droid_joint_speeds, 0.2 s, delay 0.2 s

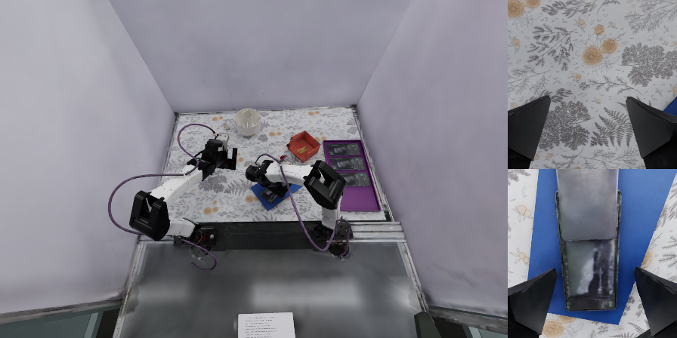R joints 55 106 70 -61 31 99, 221 -84 43, 38 -38 -85, -67 -74 3, 93. L joints -27 79 52 -17 -10 -9, 336 158 126, 70 -17 -69, -24 -97 0, 93. Camera -179 -20 952, 49 4 -87, -3 -100 -6

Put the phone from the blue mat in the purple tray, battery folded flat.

[0.02, 0.04, -0.02, 0.04, 0.02, 0.03, 0.00, 0.00, 0.00, 0.00, 0.00, 0.00, 0.00, 0.00]
